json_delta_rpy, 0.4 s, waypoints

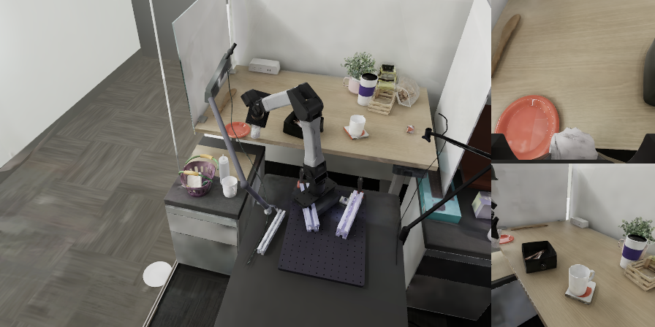R 447 -62 305, 54 -53 -65, -79 -58 -18, 43. Camera -665 928 1354, 58 -48 -66, -65 -76 -1

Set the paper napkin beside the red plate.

{"arm": {"position": {"x": 21.6, "y": -46.9, "z": 9.3}, "rotation": {"roll": 2.8, "pitch": -0.4, "yaw": -9.2}, "grip": 0.00}}
